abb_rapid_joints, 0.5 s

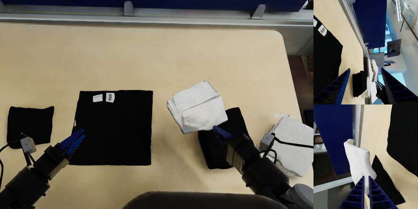R joints 9 -61 26 -131 14 16 57, 374 -160 198, 83 43 -37, -33 -17 -93, 10. L joints 13 74 -36 -106 44 -42 9, 341 250 205, 84 -54 -7, -5 -20 98, 68. Camera 137 14 889, 41 2 -91, 4 -100 0
T_ROB_R: MoveAbsJ [9.1,-61.0,26.1,-130.7,13.6,15.8,57.4], vmax, fine, tool0;
T_ROB_R: g_MoveTo 10.4;
T_ROB_L: MoveAbsJ [13.1,73.6,-36.1,-106.2,44.5,-41.8,9.3], vmax, fine, tool0;
T_ROB_L: g_MoveTo 68.4;

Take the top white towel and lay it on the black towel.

T_ROB_R: MoveAbsJ [-7.5,-56.6,38.3,-128.5,4.7,23.0,48.7], vmax, fine, tool0;
T_ROB_R: g_MoveTo 0.0;
T_ROB_L: MoveAbsJ [0.2,70.8,-42.9,-105.6,36.2,-37.5,5.1], vmax, fine, tool0;
T_ROB_L: g_MoveTo 69.6;
